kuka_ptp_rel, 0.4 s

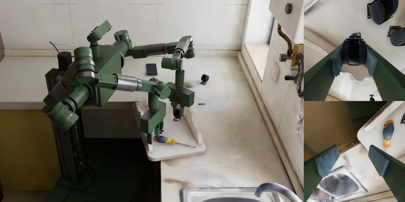R joints 49 76 -46 -97 139 65 -117, 385 -248 168, 0 0 -100, 21 98 0, 59. L joints -15 92 -2 -85 -105 93 24, 430 32 119, 1 0 -100, -93 36 0, 34. Camera 775 -1443 1226, -26 78 -56, 95 31 0

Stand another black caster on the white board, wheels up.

R: GRIP(58.8)
L: PTP_REL {A1 2.65, A2 -0.49, A3 1.07, A4 -2.42, A5 2.46, A6 -1.40, A7 -1.52}
L: GRIP(0.0)
